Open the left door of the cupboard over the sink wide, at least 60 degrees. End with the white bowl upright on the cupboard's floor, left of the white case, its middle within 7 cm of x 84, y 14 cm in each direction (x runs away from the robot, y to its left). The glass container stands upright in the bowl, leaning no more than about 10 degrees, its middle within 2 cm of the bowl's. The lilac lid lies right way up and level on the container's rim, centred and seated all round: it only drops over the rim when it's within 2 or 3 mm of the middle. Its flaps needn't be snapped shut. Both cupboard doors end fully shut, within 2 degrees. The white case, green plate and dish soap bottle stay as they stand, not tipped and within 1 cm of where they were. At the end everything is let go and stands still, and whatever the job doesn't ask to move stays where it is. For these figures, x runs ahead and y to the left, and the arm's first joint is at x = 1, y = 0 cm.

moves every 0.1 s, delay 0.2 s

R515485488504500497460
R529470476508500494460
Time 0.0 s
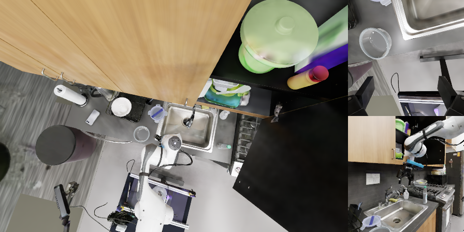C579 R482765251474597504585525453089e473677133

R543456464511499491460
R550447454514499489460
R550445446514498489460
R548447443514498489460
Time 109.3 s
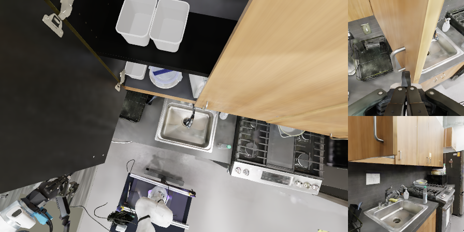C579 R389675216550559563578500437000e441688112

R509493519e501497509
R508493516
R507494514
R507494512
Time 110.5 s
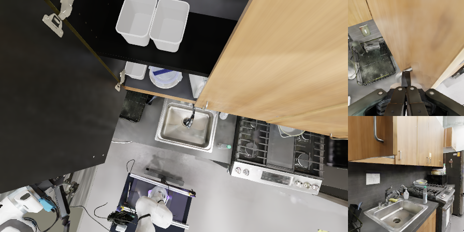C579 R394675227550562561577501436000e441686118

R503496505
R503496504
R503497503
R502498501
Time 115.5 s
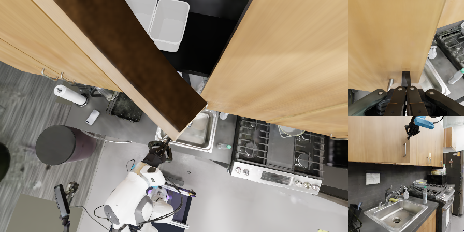C579 R499672253546560566582500443000e469685101

R514507539498492502500
R514507543498491502500
R515506548498490503500
R510507541498492503500
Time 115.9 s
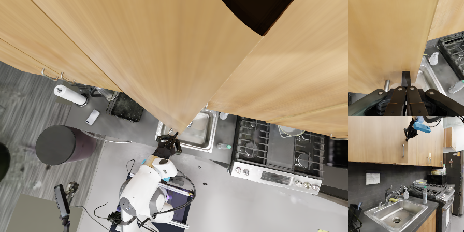C579 R508672260542559569586499448000e473683107

R510507544498492503500
R509506548498491503500
R511506552498490503500
R506506544498492502500
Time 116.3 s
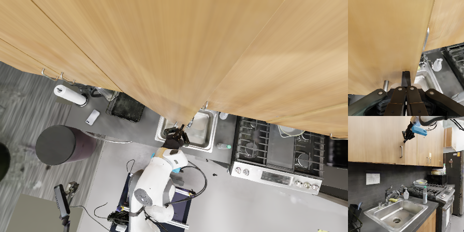C579 R515672270537559571589499454000e476680114

R506506548498492502500
R505506551498491502500
R504506550498491502500
R504506551498492502500
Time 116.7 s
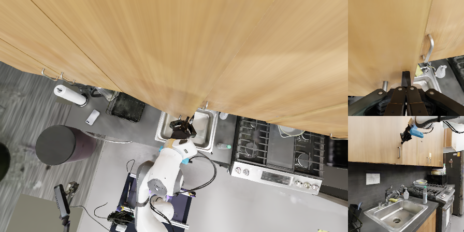C579 R520672279532560573592499461000e479678123

R502506549499493502500
R498506543499494502500
R495506539499495502500
R493506534498497502500
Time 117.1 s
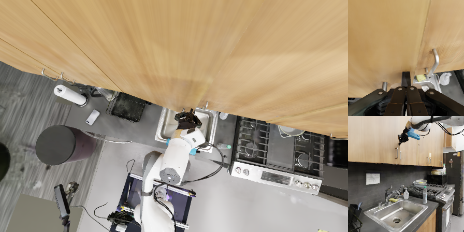C579 R525672289527560575594499467000e481677132

R491505531498497502500
R490506526498498502500
R489507523498498502500
R489508522498498502500
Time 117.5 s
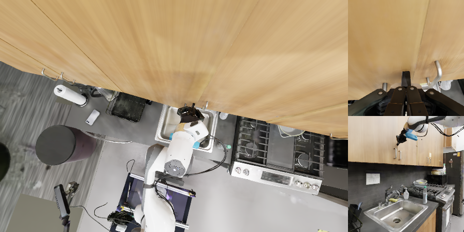C579 R527672295526560576595499469000e481677139

R488509521498498503500
R488509521498498503500
R489509522498498503500
R488509520498498503500
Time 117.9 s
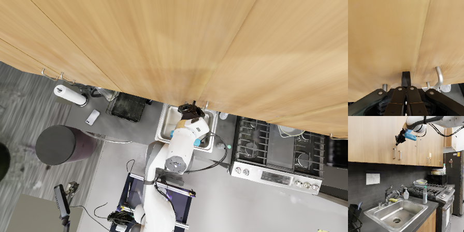C579 R528671298526560576595498469000e481677142

R487510518498499503500
R486510515498499502500
R486510514498498503500
R486510513498498503500
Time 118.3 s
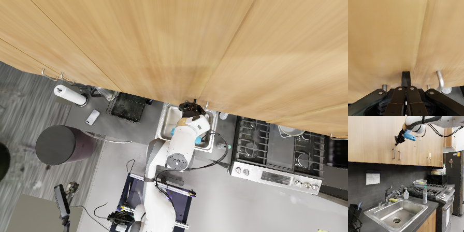C579 R529671300526560576595499469000e481677144

R486510512498498503500
R487509511498499502500
R491507508
R496504503
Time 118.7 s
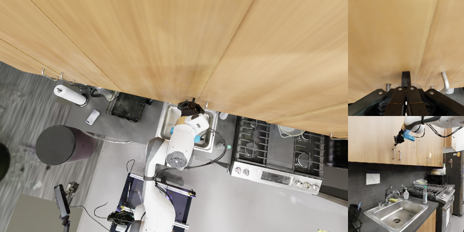C579 R527672302524560576595500470000e481678145

hold
hold
hold
R497500485500501501540
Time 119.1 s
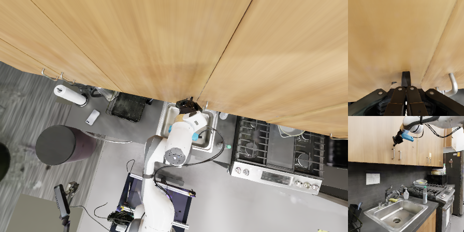C579 R525673304523561576596500471000e481678147

R493498470500501500540
R489497458500500500540
R487499456499500500540
R485500453499499500540
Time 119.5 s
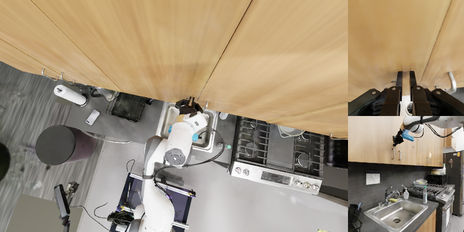C579 R525673303523561576595500470013e481678147

R486502456499499499540
R488504460500499499540
R489505464500500499538
R491506468500500499528
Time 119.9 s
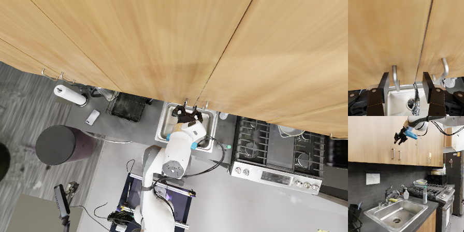C579 R523671293523562576596501470056e482677137

R492506472499500498518
R493506475499500498509
R494505477
R494505477
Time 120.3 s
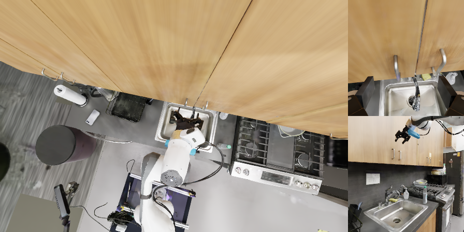C579 R521670288522562576596502471089e482677131

R495504477
R495504479
R496505482
R497505485
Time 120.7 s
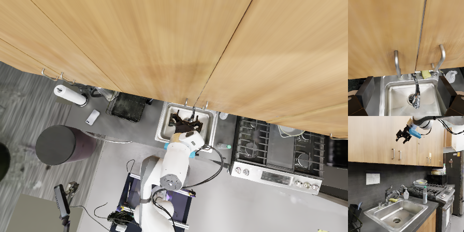C579 R520670284521562576596502471089e482678128

R497505487
R498505488500501497500
R498505488500501497500
R498504489
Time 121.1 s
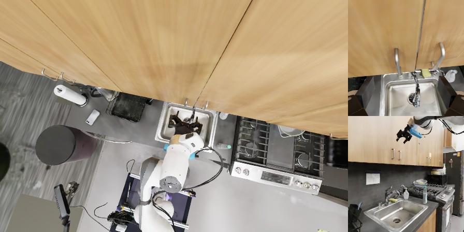C579 R520671283521562576596502471089e482678126

R498502492
R499500496
hold
R501499503
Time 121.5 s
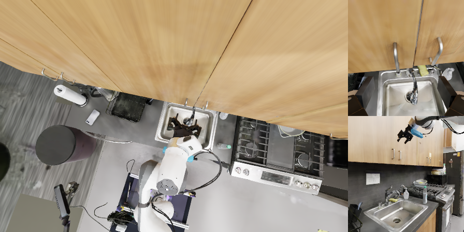C579 R519672280523562575596500471089e481678124

R502499505
R502499505
R502499504
R502499504
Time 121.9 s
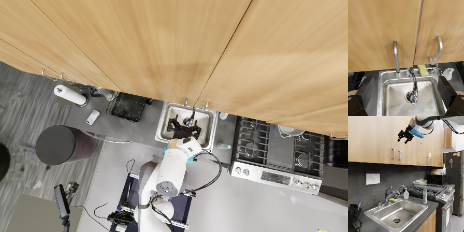C579 R519672279523562575596500471089e481679122

R502499504
R502499503
R501499503
R501498502
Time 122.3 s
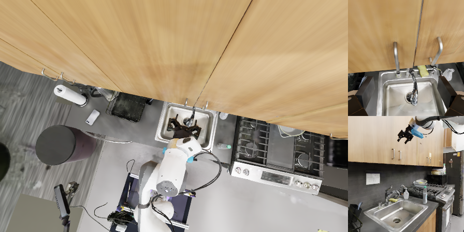C579 R519672280523561576596500471089e481679122

R501498501
R501497501
R501498501
hold
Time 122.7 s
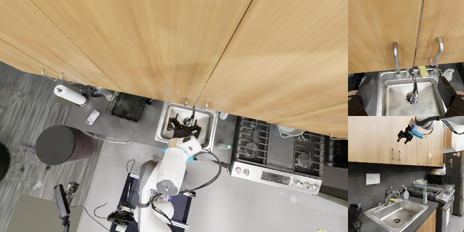C579 R519672280523561576596500471089e481678123

hold
hold
hold
hold
